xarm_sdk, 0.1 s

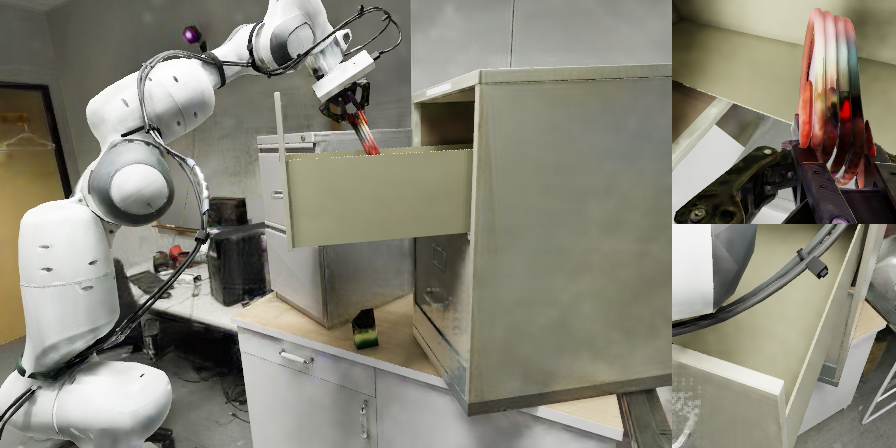R 653 -110 695, 67 -3 -75, -49 73 -47, 26. Camera -170 -598 659, 80 55 -23, 56 -83 -5
arm.set_servo_cartesian([653.5, -110.4, 695.0, -147.6, 28.0, -129.4])
arm.set_gripper_position(248)

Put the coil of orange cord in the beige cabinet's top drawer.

arm.set_servo_cartesian([616.8, -156.4, 641.9, -158.4, 23.0, -127.4])
arm.set_gripper_position(3)
